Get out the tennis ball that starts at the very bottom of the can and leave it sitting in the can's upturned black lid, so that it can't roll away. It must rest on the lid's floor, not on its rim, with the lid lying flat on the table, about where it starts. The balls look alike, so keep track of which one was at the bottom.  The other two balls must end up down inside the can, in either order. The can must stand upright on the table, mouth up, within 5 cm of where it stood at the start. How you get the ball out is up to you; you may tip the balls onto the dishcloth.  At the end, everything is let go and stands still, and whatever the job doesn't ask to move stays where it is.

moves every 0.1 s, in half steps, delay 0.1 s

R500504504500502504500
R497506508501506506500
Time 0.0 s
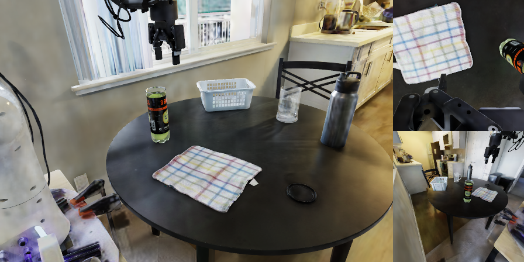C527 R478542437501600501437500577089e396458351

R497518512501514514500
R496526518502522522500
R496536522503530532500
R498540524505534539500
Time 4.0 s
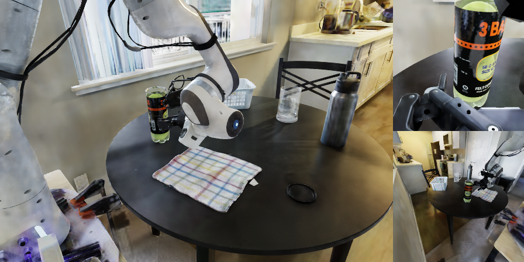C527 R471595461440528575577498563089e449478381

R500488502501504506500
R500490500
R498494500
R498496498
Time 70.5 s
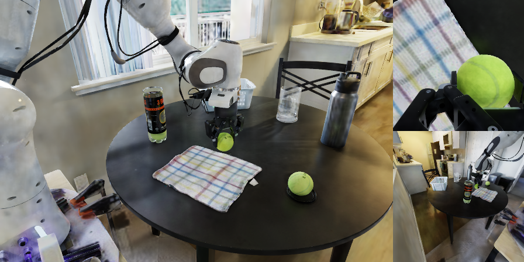C527 R522613442498600502591501541066e437478396

R472404500496502496490
R466410503494502495490
R459414504494502495490
R457418506494502495490
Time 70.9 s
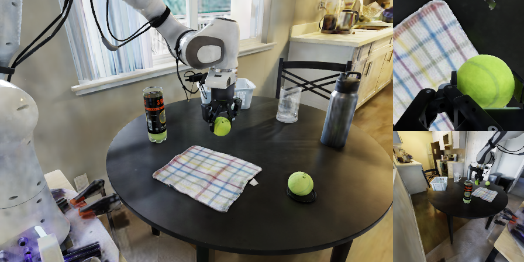C527 R518598444498600502591500542066e432472389

R455420510494504495490
R453422512494504495490
R448426516494504495490
R446430517494504495490
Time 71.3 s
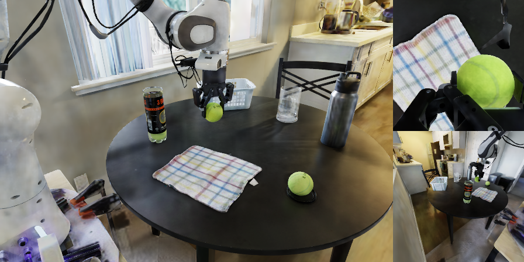C527 R512588447498600502591501542066e426467384

R444434519494504495490
R444436521494504495490
R442440523496504496490
R442442525496504496490
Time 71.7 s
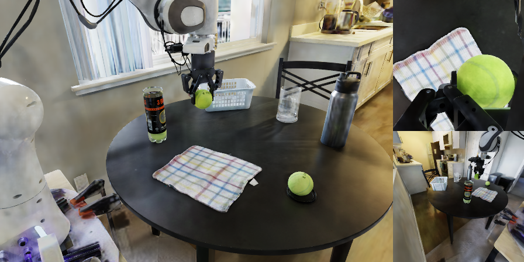C527 R502576451498600502590501543066e421463377

R439444527496504496490
R437446529497504494490
R437448533497504494490
R435450534497504494490
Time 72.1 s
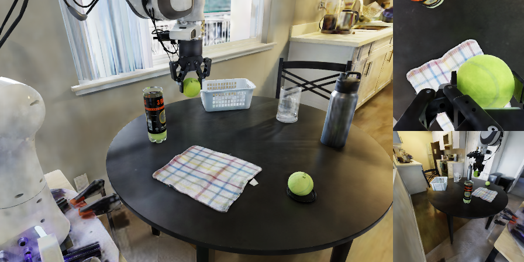C527 R492567456497600502590502544066e417461372

R435454534497506494490
R435458536497506494490
R435464536497506494490
R432468538497504494490
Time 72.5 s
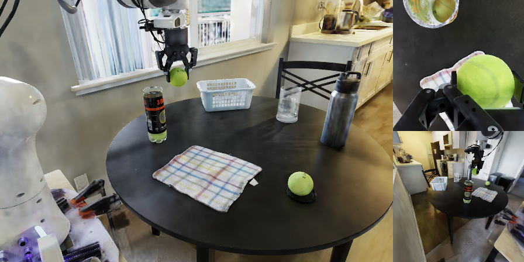C527 R481560462497600502590502544066e413459368

R430476540497504494490
R428484540497506494490
R432502544497506494490
R435516548497506494490
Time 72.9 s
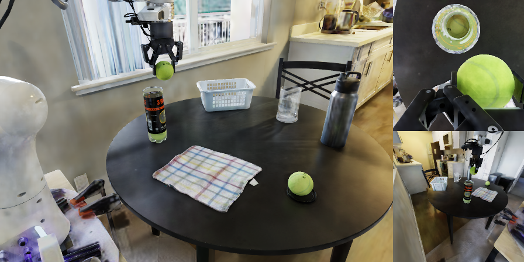C527 R469556468497600502590502544066e411459366

R444534543497506494490
R454544540497506494490
R477542532499506492490
R491548531499506492490
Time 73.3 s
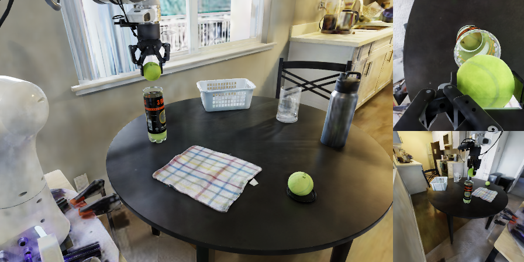C527 R458558472497600500590503544066e409459367

R499550530501506492490
R504548528501506492490
R508548527501506492490
R510544525503506492490
